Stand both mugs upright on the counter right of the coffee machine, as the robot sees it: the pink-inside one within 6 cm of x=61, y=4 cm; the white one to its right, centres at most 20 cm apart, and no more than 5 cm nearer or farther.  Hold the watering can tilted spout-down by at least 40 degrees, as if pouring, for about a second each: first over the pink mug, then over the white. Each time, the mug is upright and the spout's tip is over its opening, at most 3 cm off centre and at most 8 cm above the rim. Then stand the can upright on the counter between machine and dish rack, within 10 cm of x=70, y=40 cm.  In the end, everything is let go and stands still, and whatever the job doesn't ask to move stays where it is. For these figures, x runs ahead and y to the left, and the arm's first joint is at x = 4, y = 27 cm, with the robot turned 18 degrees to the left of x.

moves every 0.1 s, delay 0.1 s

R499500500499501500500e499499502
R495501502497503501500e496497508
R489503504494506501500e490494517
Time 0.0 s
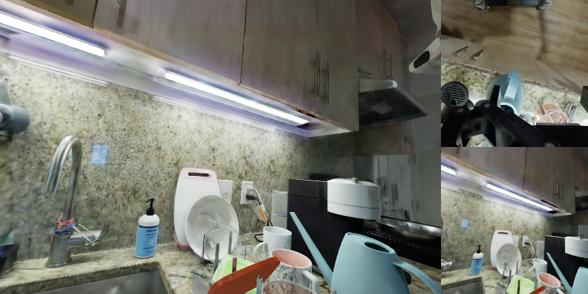C492 R608482319501600495429497430088e697398245

R481505508490511502500e483490529
R472507513487516501500e473487542
R464511519485521500500e462486553
R459517526483525498500e450487560
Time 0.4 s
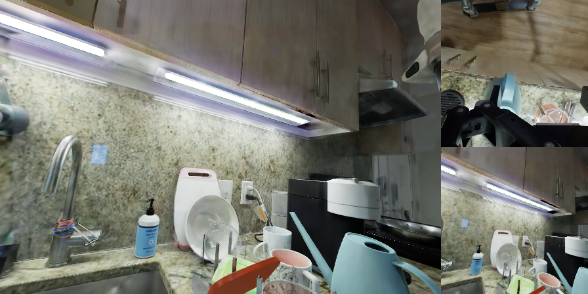C492 R605484321498599487422490438088e694397250

R456524533482529495500e438490564
R456531541483532492500e427495565
R456538549485535488500e417502563
R457544555488537484500e408511558
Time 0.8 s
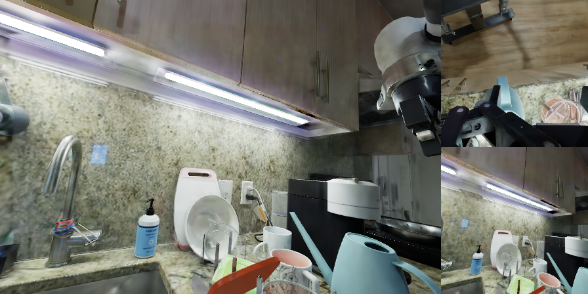C492 R594493330494595470406484469088e677394267

R459549561493538481500e401520551
R462551566497538479500e397529543
R464549571502539478500e394538531
R465543575509538476500e391547517
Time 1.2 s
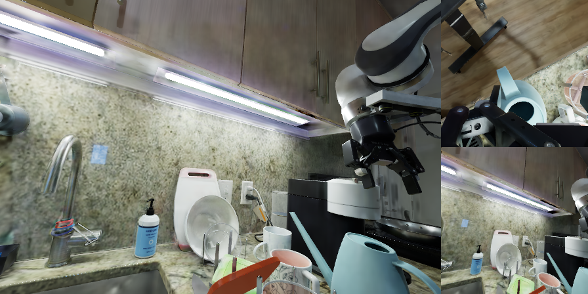C492 R585508346497593465400500508088e653399280

R463535574515534475500e394555505
R460524569520530476500e400561494
R455513563523526478500e407565484
R450502554526522481500e416568477
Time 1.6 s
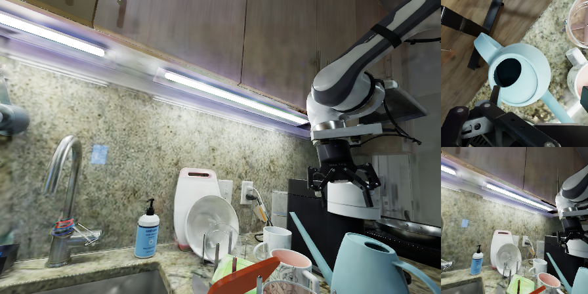C492 R576518366507598479410515542088e627412281

R444493544528518483500e426569471
R439486533529514485500e437569468
R436483521529510488500e447566467
R437482511527506490500e457562468
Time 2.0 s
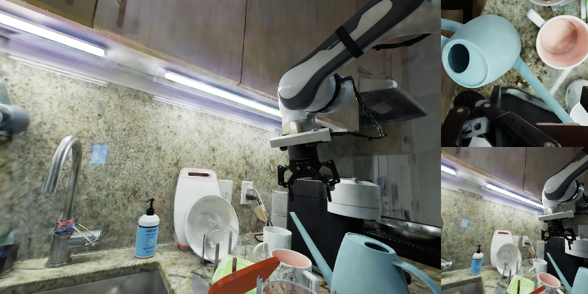C492 R561516376517599501420513558088e610427274

R441483502524504492500e466556472
R449485497520502494500e474548477
R460489496516502496500e481539484
R474492497511502497500e488528491
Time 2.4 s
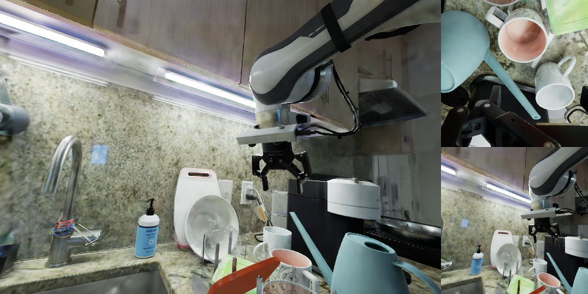C492 R543511376523594524422503562088e601440265

R487495500506502498500e493517498
R495496501
R498496501
R499496500
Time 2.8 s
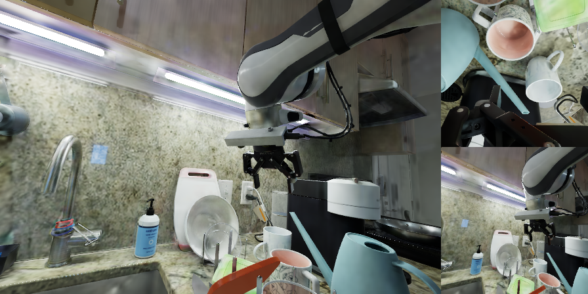C492 R539510376525591532422499562088e598446262

R498497499
R498498498
R497498499
R498499500
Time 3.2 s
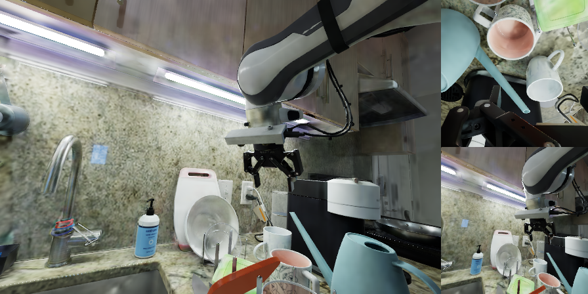C492 R539510375525592531423500563088e598446262

R499500502
hold
hold
hold
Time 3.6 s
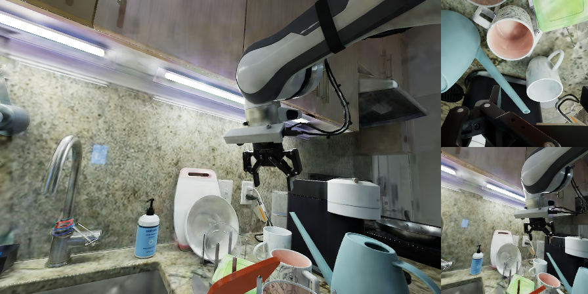C492 R539510376525592531423500564088e598446263

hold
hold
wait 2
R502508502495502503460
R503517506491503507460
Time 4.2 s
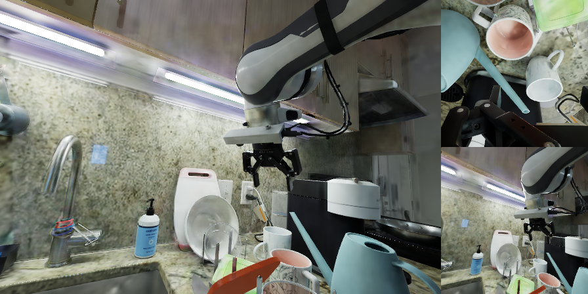C492 R538510375525592530423500564085e598447264

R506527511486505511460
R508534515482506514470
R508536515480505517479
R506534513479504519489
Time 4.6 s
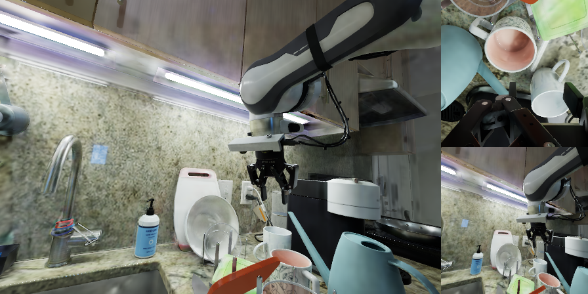C492 R542520380517597516429501570047e599447271

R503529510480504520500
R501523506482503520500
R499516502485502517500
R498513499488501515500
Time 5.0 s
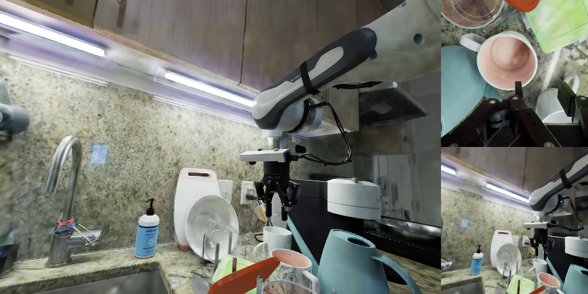C492 R544529385502600500433502574044e600447281

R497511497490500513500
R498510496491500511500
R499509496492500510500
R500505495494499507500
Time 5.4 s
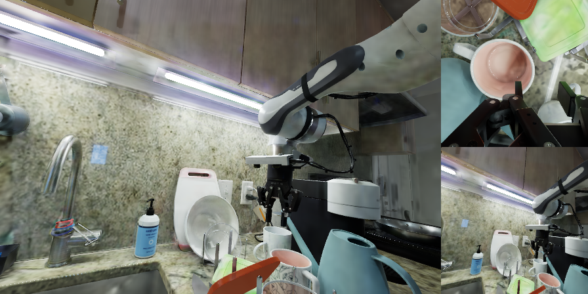C492 R544533387491599491434501575044e603446287

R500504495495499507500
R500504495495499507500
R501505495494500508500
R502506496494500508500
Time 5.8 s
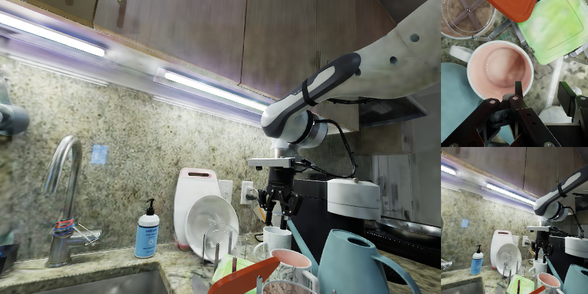C492 R544535387486598488435501576044e603446290

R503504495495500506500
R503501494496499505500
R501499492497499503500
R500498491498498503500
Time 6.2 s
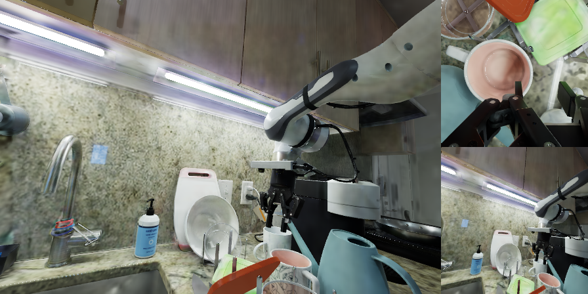C492 R545537388483597485436501577044e604447292

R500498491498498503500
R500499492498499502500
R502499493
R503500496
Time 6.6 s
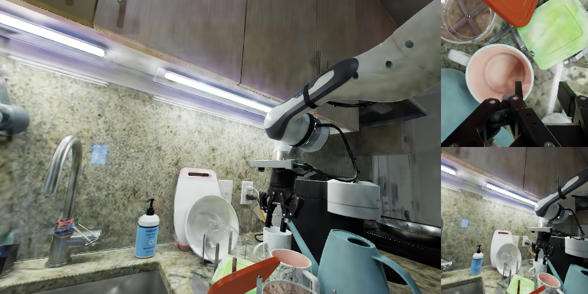C492 R544537387481597483435501576044e605446292

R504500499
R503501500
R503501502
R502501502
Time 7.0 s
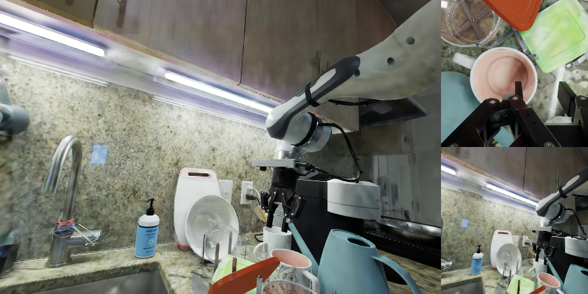C492 R545536386480596482435501576044e605444292

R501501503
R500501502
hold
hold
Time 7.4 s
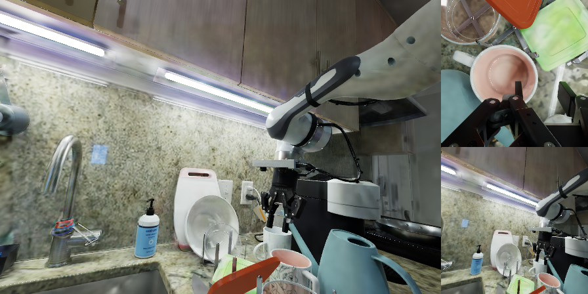C492 R545537386481597482435501576044e605444292

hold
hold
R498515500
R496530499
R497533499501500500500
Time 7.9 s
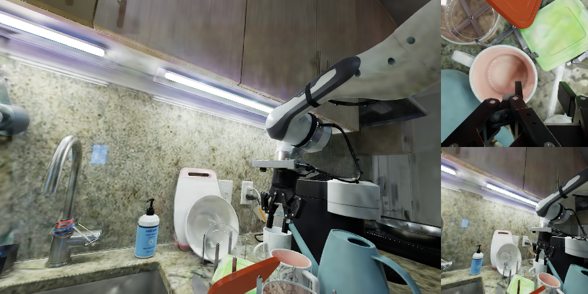C492 R545538386480596483435501576044e605445292

R497542500
R497547501
R496539502
R496537503
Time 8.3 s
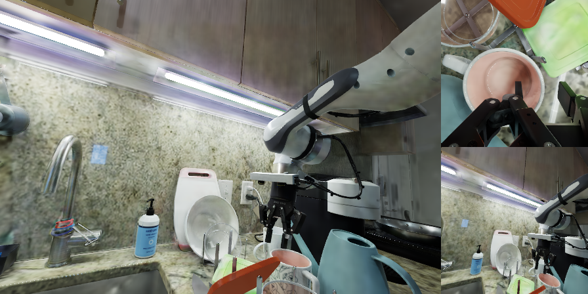C492 R544549384482597483435501576044e603448292

R496534504
R496524505501500502460
R497516506501500502460
R497510507500500502460
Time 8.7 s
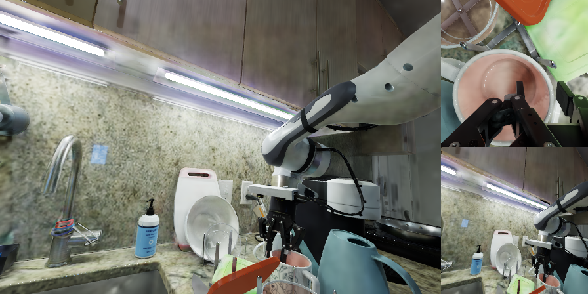C492 R544556383482597483435501576032e602452292

R497506506500500502469
R497505506500500502478
R497506506500500501488
R497506505500500501493
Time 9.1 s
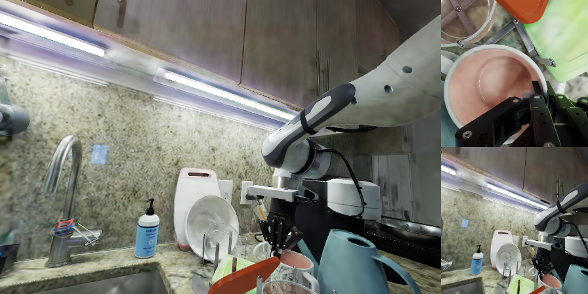C492 R543556384481597484435500576008e602452292

R497506504500499500493
R498506502500499500492
R499506501
R500506501
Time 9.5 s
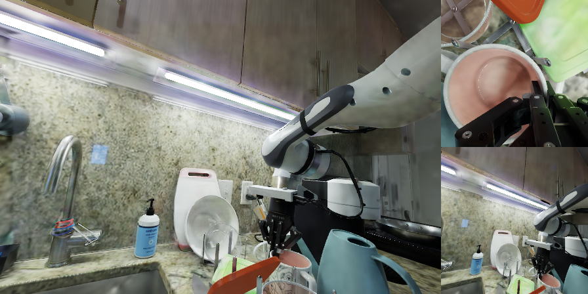C492 R543556384480597484435500576008e602453293

R500506501
R500506501
R503501507
R507497513
R508474515
R509451516
R507454511
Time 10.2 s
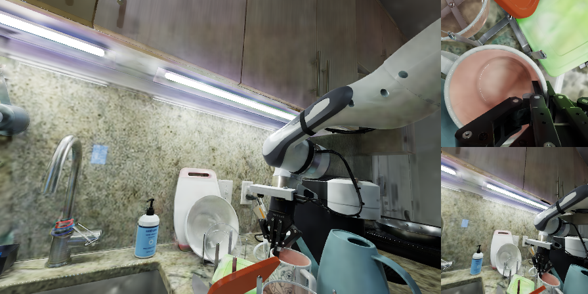C492 R544554388480597485435499576008e603452294

R504462503
R503475497
R504484494
R505487494
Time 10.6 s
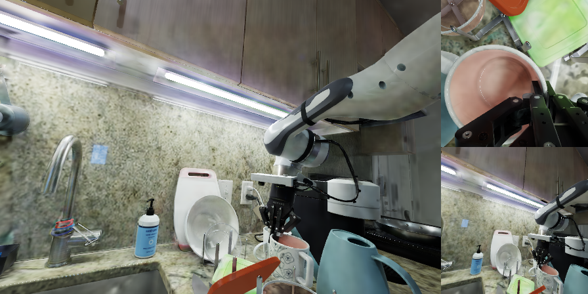C492 R544547390479597485435497576008e604451295

R505487495
R503487496
R502489497
R500492498
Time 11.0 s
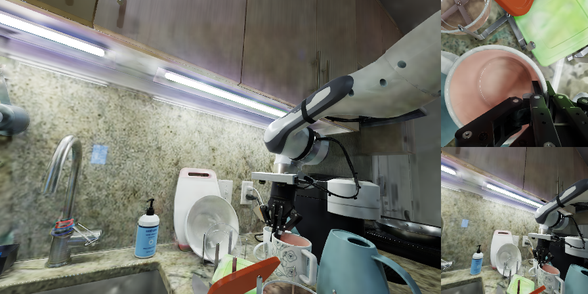C492 R545545389480597484434499575008e604450295

R500497498
hold
R501503499
R501503499
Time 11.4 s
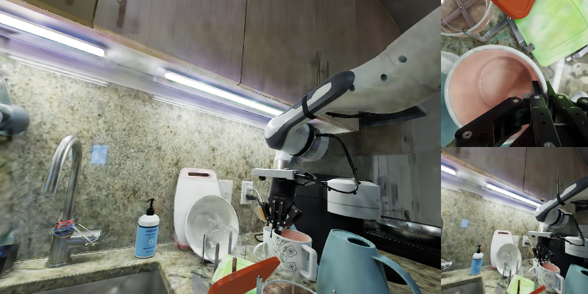C492 R545543389480597483435500576008e605449295

R500503499
R500503499
R501503500
R501503500
R501503501
